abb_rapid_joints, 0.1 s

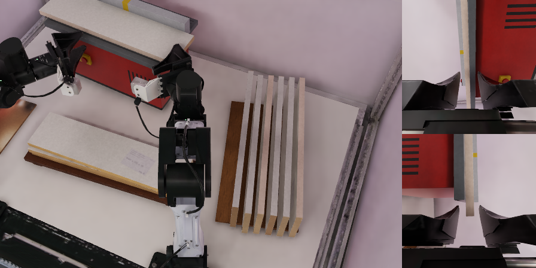R joints 17 97 49 48 -26 -89, 466 -113 238, 72 69 0, 0 0 100, 47. L joints -14 89 40 46 28 91, 438 150 234, 74 -67 -2, -2 2 -100, 42. Camera -309 -439 1073, 55 18 -82, 31 -95 0
T_ROB_R: MoveAbsJ [17.5,97.3,49.2,48.0,-25.7,-89.4], vmax, fine, tool0;
T_ROB_R: g_MoveTo 46.9;
T_ROB_L: MoveAbsJ [-14.3,89.4,40.4,46.3,28.1,91.3], vmax, fine, tool0;
T_ROB_L: g_MoveTo 41.6;

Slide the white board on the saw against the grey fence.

T_ROB_R: g_MoveTo 47.0;
T_ROB_L: MoveAbsJ [-14.3,89.4,40.4,46.4,28.0,91.2], vmax, fine, tool0;
T_ROB_L: g_MoveTo 41.1;
